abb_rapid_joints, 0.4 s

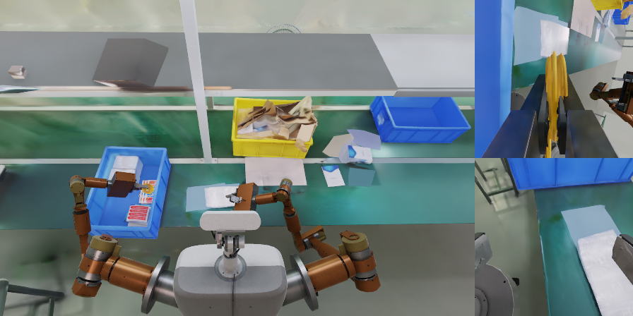R joints 150 -94 -97 -114 47 102 -23, 321 14 252, 14 78 -61, 99 -17 0, 73. L joints 44 69 -115 -109 -81 106 -48, 415 405 244, 16 -82 -54, 11 -53 84, 3. Camera -162 -3 1380, 55 -3 -84, -2 -100 2
T_ROB_R: MoveAbsJ [149.8,-94.3,-96.6,-114.0,47.4,101.7,-23.2], vmax, fine, tool0;
T_ROB_R: g_MoveTo 72.7;
T_ROB_L: MoveAbsJ [44.0,68.8,-114.5,-109.0,-80.5,105.9,-47.6], vmax, fine, tool0;
T_ROB_L: g_MoveTo 2.9;

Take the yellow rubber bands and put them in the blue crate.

T_ROB_R: MoveAbsJ [149.6,-94.6,-96.6,-114.1,47.3,101.4,-23.0], vmax, fine, tool0;
T_ROB_R: g_MoveTo 71.6;
T_ROB_L: MoveAbsJ [46.3,67.9,-112.0,-101.2,-66.7,104.1,-39.6], vmax, fine, tool0;
T_ROB_L: g_MoveTo 0.0;
